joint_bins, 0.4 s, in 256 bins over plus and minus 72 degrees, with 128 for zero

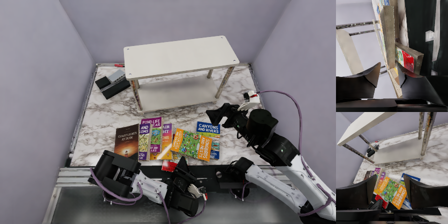R joints 38 34 47 -29 16 29, 210 -172 282, 89 37 -28, 25 -88 -40, 87. L joints -111 106 45 -1 -67 32, 49 -33 68, 79 -50 -35, -29 20 -94, 51. Camera -110 43 851, 49 -1 -87, -1 -100 0

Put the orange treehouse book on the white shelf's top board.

128 128 128 128 128 128 255 131 132 125 143 127 137 147
